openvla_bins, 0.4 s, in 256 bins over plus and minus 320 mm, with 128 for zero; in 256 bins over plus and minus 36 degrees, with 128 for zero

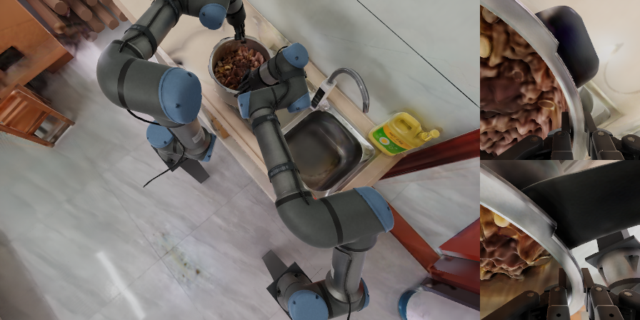R -8 -264 974, -58 16 80, -4 97 -22, 16. L 14 -506 1030, 23 23 95, 4 -97 23, 15. Camera 1819, 0 -22 -97

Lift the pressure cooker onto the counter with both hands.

121 125 129 127 128 125 1 119 125 129 128 127 125 0
